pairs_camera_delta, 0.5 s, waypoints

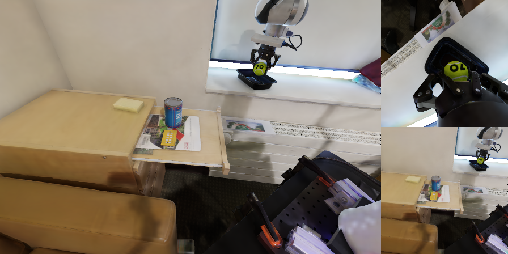R 372 -301 848, -7 75 65, -76 -47 46, 61. Camera 407, 6 -77 -64

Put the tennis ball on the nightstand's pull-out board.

position x=-119 y=+63 z=-130 rotation rx=+0.2 ry=-14.8 rz=-13.4 grip=-40
